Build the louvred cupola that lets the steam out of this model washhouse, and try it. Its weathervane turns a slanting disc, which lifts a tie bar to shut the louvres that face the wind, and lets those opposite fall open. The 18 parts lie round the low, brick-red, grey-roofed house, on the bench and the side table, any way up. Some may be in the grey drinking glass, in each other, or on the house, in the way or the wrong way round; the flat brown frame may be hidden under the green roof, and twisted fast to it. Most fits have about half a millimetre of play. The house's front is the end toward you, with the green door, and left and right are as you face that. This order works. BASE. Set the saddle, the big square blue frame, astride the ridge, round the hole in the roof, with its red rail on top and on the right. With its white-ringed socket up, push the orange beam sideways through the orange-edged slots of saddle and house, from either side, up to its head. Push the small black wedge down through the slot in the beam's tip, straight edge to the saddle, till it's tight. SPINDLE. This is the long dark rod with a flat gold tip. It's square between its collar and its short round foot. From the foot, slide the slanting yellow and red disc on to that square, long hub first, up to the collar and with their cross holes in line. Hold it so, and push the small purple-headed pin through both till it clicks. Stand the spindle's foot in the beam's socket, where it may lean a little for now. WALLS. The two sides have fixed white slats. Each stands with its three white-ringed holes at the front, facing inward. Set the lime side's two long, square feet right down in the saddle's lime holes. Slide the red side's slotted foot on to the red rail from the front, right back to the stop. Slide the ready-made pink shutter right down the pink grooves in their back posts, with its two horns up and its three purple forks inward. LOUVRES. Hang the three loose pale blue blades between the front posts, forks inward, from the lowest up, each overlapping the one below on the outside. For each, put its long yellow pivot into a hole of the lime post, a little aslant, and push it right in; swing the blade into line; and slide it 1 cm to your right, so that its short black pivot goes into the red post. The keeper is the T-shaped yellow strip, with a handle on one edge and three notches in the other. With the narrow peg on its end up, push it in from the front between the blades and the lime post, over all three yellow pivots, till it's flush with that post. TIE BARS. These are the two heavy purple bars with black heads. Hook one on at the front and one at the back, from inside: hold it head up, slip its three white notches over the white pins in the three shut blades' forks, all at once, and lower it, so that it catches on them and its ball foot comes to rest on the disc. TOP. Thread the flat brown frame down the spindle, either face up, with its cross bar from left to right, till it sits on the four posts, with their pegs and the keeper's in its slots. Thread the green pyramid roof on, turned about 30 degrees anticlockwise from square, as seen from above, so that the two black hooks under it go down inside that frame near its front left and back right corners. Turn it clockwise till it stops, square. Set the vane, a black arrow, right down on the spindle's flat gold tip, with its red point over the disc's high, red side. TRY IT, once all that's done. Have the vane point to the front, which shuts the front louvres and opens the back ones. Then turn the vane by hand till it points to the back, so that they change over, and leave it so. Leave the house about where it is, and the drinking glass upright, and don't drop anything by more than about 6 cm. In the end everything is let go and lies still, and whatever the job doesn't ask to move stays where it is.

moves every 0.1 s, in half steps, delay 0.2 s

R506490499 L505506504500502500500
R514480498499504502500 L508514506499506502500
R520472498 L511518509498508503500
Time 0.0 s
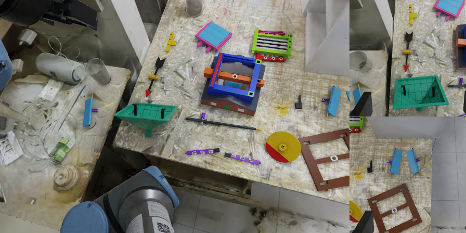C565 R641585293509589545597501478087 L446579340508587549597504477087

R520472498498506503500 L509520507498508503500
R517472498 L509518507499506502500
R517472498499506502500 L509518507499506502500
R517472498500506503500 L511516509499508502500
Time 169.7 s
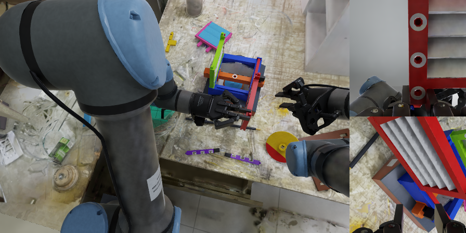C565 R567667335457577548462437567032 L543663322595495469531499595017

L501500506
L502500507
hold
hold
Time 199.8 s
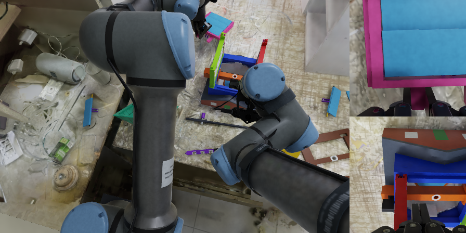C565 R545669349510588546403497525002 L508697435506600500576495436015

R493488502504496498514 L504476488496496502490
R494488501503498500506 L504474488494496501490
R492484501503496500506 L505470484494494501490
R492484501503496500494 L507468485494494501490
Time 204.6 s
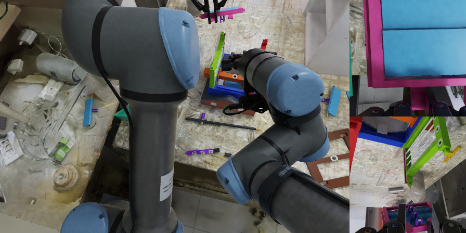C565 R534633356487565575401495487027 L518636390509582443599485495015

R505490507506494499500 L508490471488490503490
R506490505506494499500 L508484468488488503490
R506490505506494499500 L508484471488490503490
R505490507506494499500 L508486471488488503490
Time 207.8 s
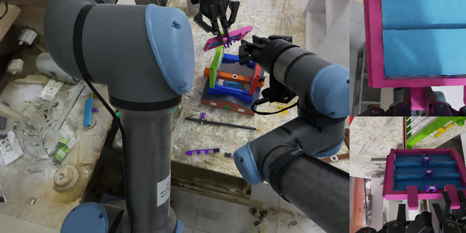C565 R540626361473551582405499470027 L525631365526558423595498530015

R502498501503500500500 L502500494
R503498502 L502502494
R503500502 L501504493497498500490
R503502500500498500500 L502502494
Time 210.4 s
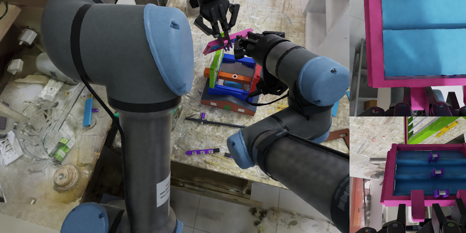C565 R538630369473551582405499469027 L525631363527556422595499532015

R499504504
R501502506
R501502506
R499502504
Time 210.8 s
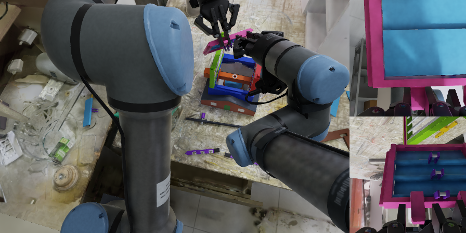C565 R538631370473551581405499469027 L525631363527556422595499532015

R499502504
R498502506
R498502506
hold
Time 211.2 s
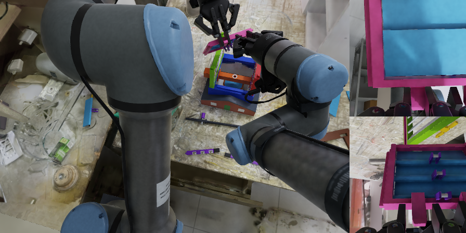C565 R538632371473551582405499469027 L525631363527556422595499532015

hold
hold
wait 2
R500500500498500499473
R500500500498500499473
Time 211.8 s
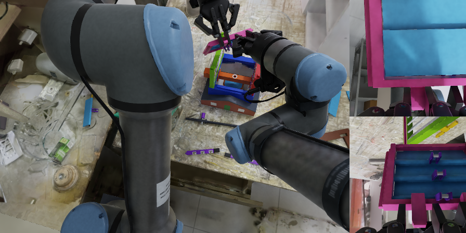C565 R538632371473551582405499469027 L525631363527556422595499532015

R500500500498500499473
R500498500500500500485
R500498500500500500485
R500498500500500500485
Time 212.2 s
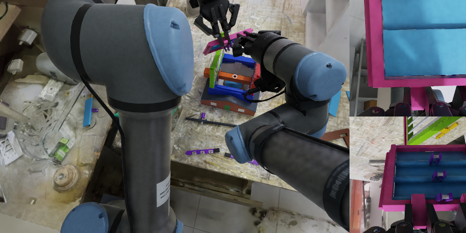C565 R538632371473552581405499469015 L525631363527556422595499532015

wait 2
L500500500499500502514
L500500500499500502512
L500500500499500502512
L500502500500500500507
L500502500
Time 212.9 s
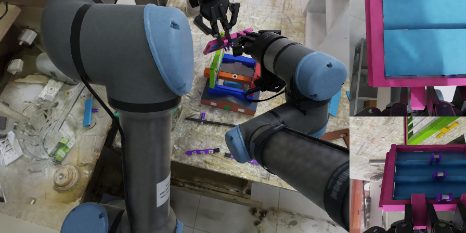C565 R538632371473552581405499469015 L525631363527556422595500532027

hold
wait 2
L498494509
L495488519
L492484527501498498500
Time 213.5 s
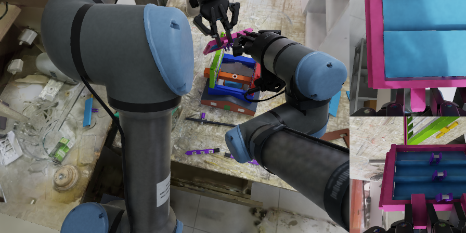C565 R538632371473552581405499469015 L525631364527556422595500532027

L490486528503496500500
L491488524
L494496523508486499500
L494504523514476496500
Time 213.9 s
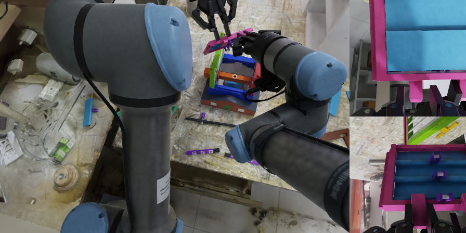C565 R538632371473552581405499469015 L524628368528558423594499533027

L493508525519464495500
L494510523522462495500
R506496492499502502490 L495508519518470497500
R512490484496504502490 L497504513514478498500
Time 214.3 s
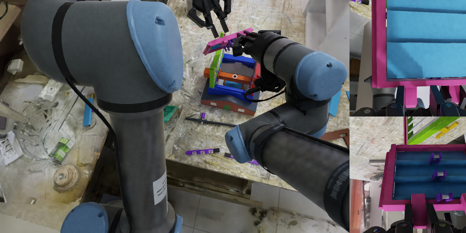C565 R538632371473552581405499469015 L523630373543564436586492550027

R520482478494506501490 L497502510511484499500
R520480478494504501490 L498504509510484497500
R519482479494504501490 L498502509510486497500
R518484481494504501490 L498502509507486498500
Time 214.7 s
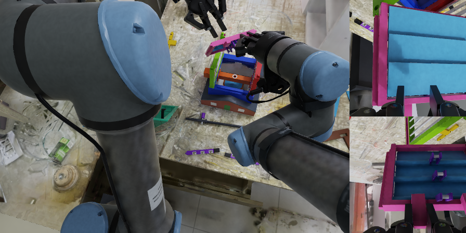C565 R540630368475554580404498472015 L522632375551568447579487559027

R521484481494506501490 L497500508508486499500
R522482482494506501490 L498500509507488498500
R523482480494508501490 L498500506508488499500
R521480481494508501490 L499502507506490499500
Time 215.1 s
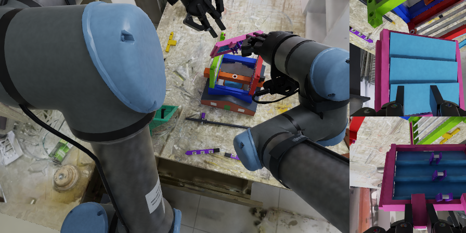C565 R544627364477557579403496475015 L522633376556570455574483565027

R522482479493508502490 L498502506506488499500
R519482479493506502490 L498502509507488498500
R513488487 L496498505506492499500
R515486491494506501490 L498498506506492499500
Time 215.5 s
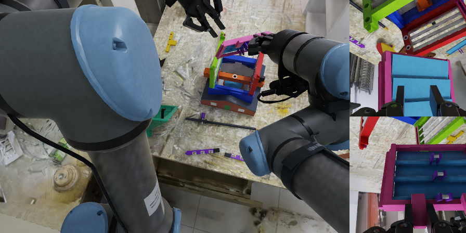C565 R548624361481561577402495480015 L522634377559571461569480569027

R520486491492508501490 L498500506507488498500
R526478487490512500490 L498504509510484497500
R526478487490512500490 L497502510510484497500
R524476489492512501490 L497502510508486499500
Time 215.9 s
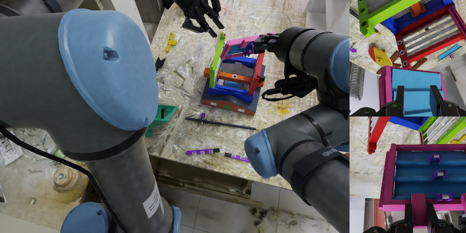C565 R551622358484565575401493484015 L521634378562572469564476573027

R516484492493508502490 L498500506506490499500
R516486502492512501490 L498502509508486499500
R521486512487518500490 L496506515512478497500
R524482514484522500490 L495506516515474497500
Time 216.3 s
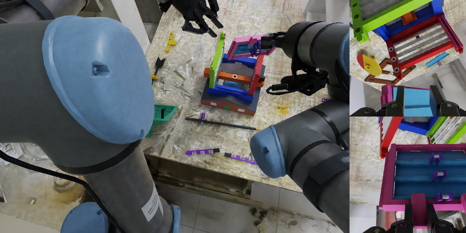C565 R555620357489569572401493491015 L521635380564573477558473576027

R517490521486518499490 L496504512512480497500
R507498526490514500490 L498500509508488499500
R504502534490514500490 L498500506507490498500
R502504532490514500490 L498500506506490499500
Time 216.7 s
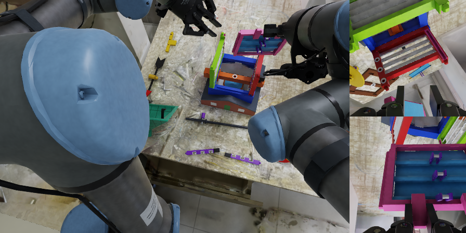C565 R558618361497575566400493504015 L521637382568573491548466581027

R504502534490514500490 L498500506507490498500
R502502520496508499490 L499498504504494498500
R501502521496506499490
R497504523496506499490
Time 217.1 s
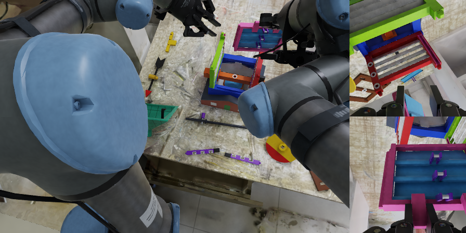C565 R558619366503579561401494512015 L520637383569573498543462582027

R495508532496508499490
R496508530496508499490
R495508532496508499490
R495506532496508499490
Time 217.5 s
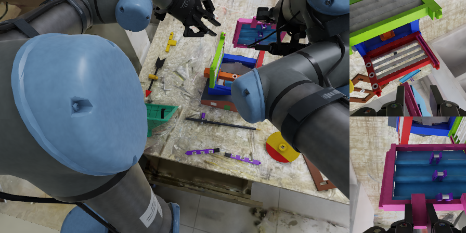C565 R558621371506581559402495517015 L520637383569572498542462582027

R495508532496508499490
R495504522496506499490
R493504522497506500490
R493506525498504499490
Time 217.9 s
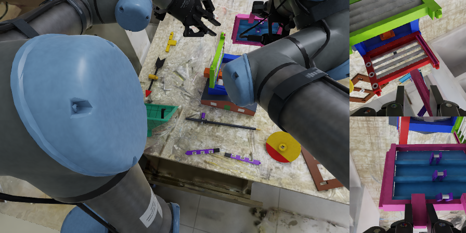C565 R557622376509582556402496522015 L520637383569572498542462582027

R491510531498504499490
R492508529497504498490
R492506527497506500490
R493506525497506500490
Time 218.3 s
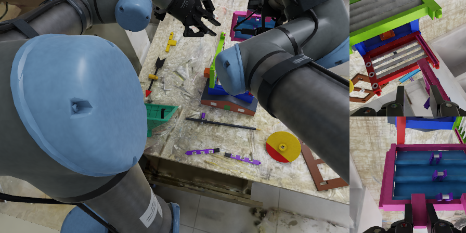C565 R556624381511583554403497524015 L520637383569572498542462582027

R493506522
R495506519498504499490
R496504517
R496502515
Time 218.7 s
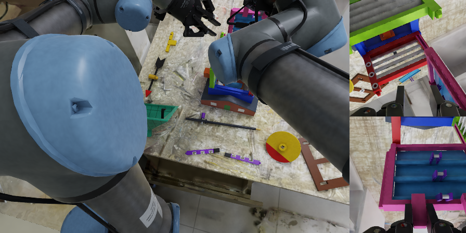C565 R555625385513584553404498527015 L520637383569572498542462582027

R494502513498502499490
R496502512
R496504512
R496502512
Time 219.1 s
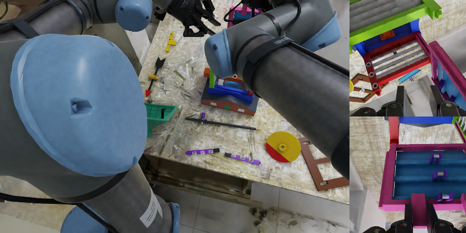C565 R554626387515584552404499529015 L520637383569572498542462582027

R496502512500502500490
R497500510
R498502509
R497500508
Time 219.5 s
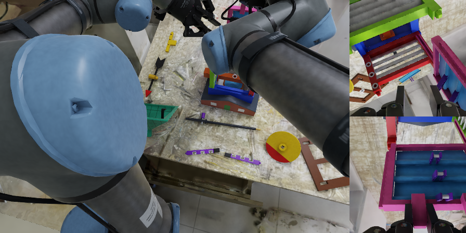C565 R554627389515585551405499530015 L520637383569572498542462582027

R497500508
R497498508500502500490
R498500506
R498500506
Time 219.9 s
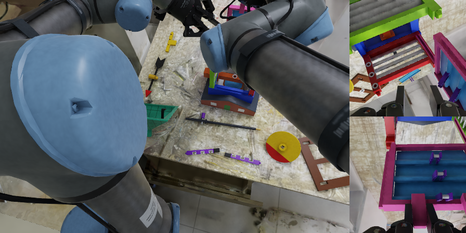C565 R553627390515585551405499530015 L520637383569572498542462582027

R498500506
R497500508
R498500506498500499490
R498500506
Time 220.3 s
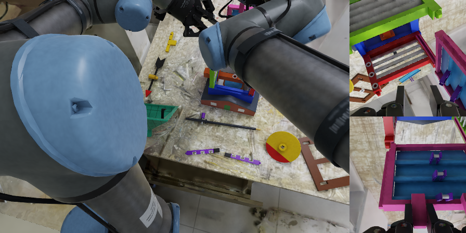C565 R553628391516585551405499531015 L520637383569572498542462582027

R498498506
R498500506
R498500506
R498500506
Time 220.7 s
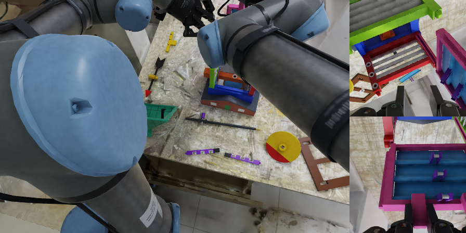C565 R553628392516585550405500531015 L520637383569572498542462582027

R498498503
hold
hold
hold
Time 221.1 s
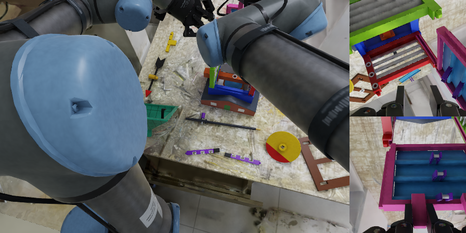C565 R553628392516585550405500531015 L520637383569572498542462582027

R499500502
R499502502
R500504500502502501490
R500506500
R500508500503500500490
R499508502
R500508500
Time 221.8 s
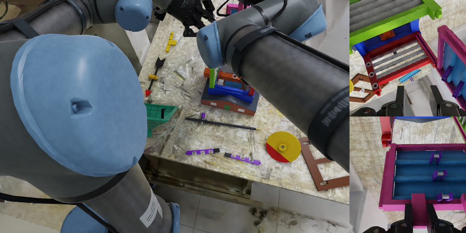C565 R553628393516584551405499532015 L520637383569572498542462582027

R500506500
R500506500
R500508500
R500508500
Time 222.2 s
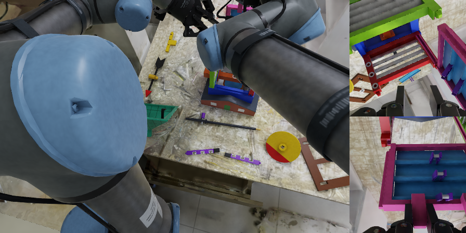C565 R553629393516584552405499531015 L520637383569572498542462582027

R501508498
R500508500
R500510500
R500506500
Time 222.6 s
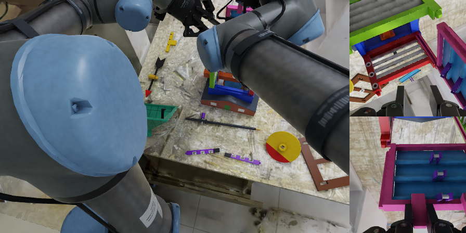C565 R553630393516584552405499531015 L520637383569572498542462582027

R501506498
R501506498
R500508500
R500508500
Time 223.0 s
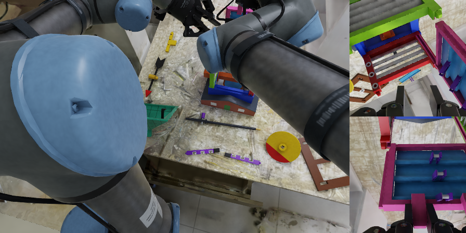C565 R553631393516584552405499531015 L520637383569572498542462582027

R500510500
R500508500
R500508500
R500508500
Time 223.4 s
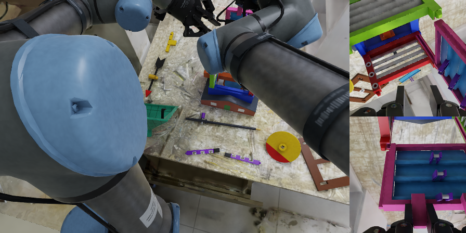C565 R553632393516584552405499531015 L520637383569572498542462582027

R500508500
R500508500
R501508498
R501510498
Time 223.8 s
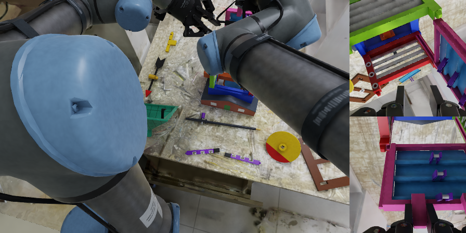C565 R553633393516584552405499531015 L520637383569572498542462582027

R500510500
R500508500
R500508500
R501508498
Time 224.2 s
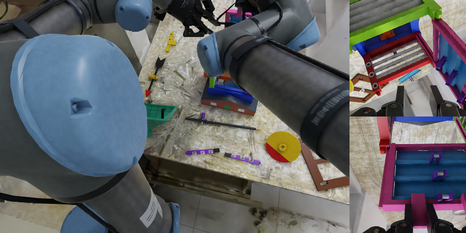C565 R553634393516584552405499531015 L520637383569572498542462582027

R500508500
R500508500
R500508500
R500508500
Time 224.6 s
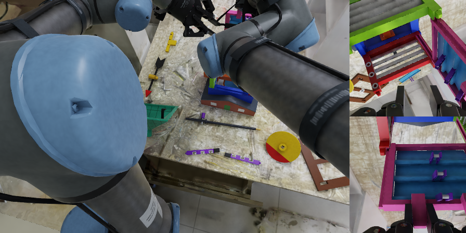C565 R553635393516584552405499531015 L520637383569572498542462582027

R500510500
R500510500
R501508498
R501508498
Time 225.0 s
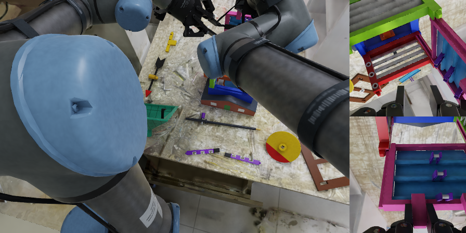C565 R553636393516584552405499531015 L520637383569572498542462582027

R500508500
R500506500
R500504500
hold
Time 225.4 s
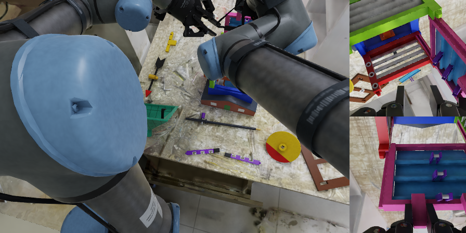C565 R553637393516584552405499531015 L520637383569572498542462582027

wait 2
R500510500
R500518500
R500522500
R500522500
R500522500
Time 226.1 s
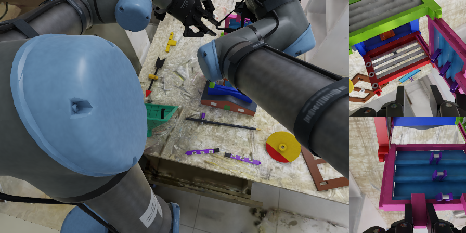C565 R553640393516584552405500531015 L520637383569572498542462582027

R500522500
R500522500
R500522500
R500522500
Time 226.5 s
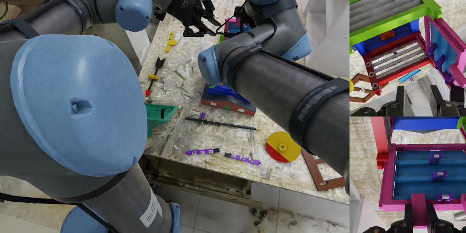C565 R553643393516584552405500531015 L520637383569572498542462582027

R500522500
R500522500
R500516500
R500516500
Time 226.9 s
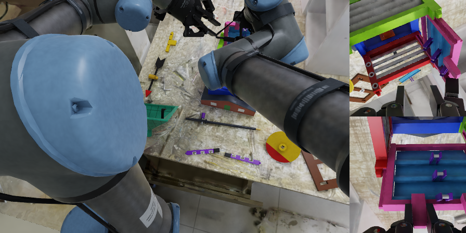C565 R553648393516584552405500531015 L520637383569572498542462582027

R500516500
R500520500
R500520500
R500520500
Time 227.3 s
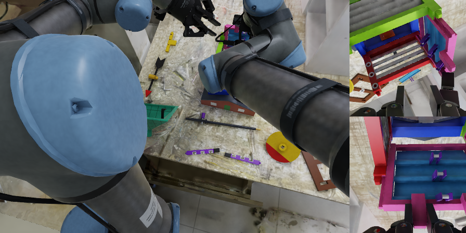C565 R553651393516584552405499531015 L520637383569572498542462582027

R500516500
R500514500
R500512500
R500512500
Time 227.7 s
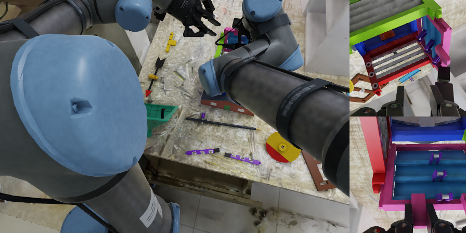C565 R553654393516584552405499531015 L520637383569572498542462582027

R500510500
R500510500
R500510500
R500508500
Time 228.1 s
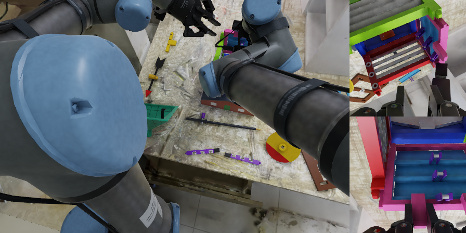C565 R553656393516584551405499531015 L520637383569572498542462582027

R500508500
R500506500
R500506500
R500506500
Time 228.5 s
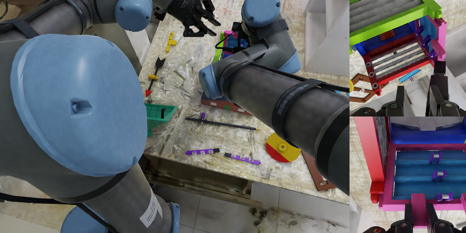C565 R553657393516584551405499531015 L520637383569572498542462582027

R500506500
R500506500
R500506500
R498506499
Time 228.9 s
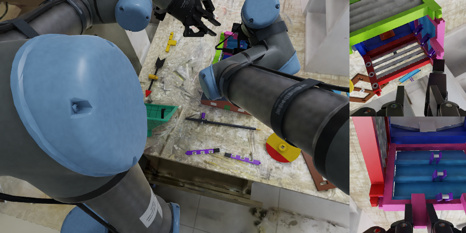C565 R553658393516584552405499531015 L520637383569572498542462582027

R498506499
R500506500
R500506500
R500504500
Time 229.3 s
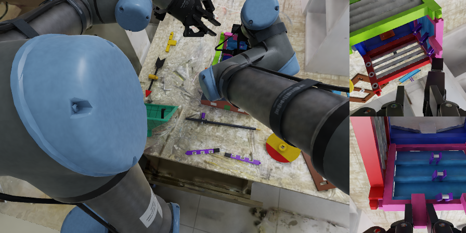C565 R553659393516584552405500531015 L520637383569572498542462582027

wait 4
R500502500
R500504500
R500506500
R500506500
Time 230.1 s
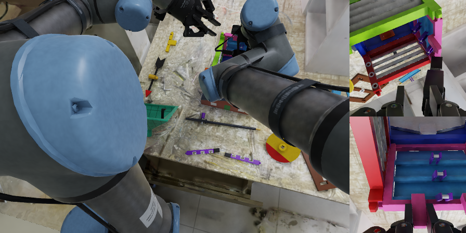C565 R553660393516584552405500531015 L520637383569572498542462582027

R500506500
R500504500
R500504500
R500504500
